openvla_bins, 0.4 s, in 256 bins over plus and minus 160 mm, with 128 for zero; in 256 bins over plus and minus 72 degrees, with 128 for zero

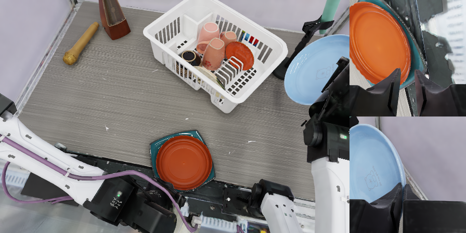R 408 -83 507, 73 -54 43, 69 56 -47, 5. L -16 203 618, 56 16 81, -37 93 8, 22. Camera 715, 1 -44 -90

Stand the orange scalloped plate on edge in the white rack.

128 128 128 128 128 128 0 132 128 149 128 128 128 62
